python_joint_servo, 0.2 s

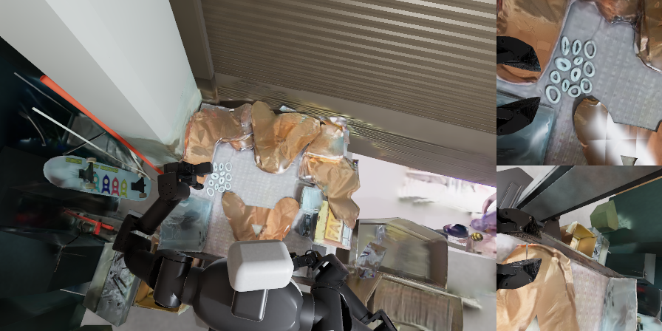R joints 29 -55 25 -127 11 -1 59, 72 -73 50, -28 71 -64, 93 36 -1, 29. L joints -8 49 -11 -120 -34 50 -95, 391 307 137, 8 -26 -96, -96 -29 0, 41. Camera 145 32 1368, 29 6 -96, 20 -98 0
right.servo_j([0.515, -0.962, 0.430, -2.216, 0.184, -0.020, 1.022])
right.gripper.move(0.029)
left.servo_j([-0.135, 0.853, -0.196, -2.099, -0.594, 0.880, -1.662])
left.gripper.move(0.041)

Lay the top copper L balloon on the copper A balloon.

right.servo_j([0.605, -1.117, 0.243, -2.264, 0.023, -0.067, 1.018])
right.gripper.move(0.030)
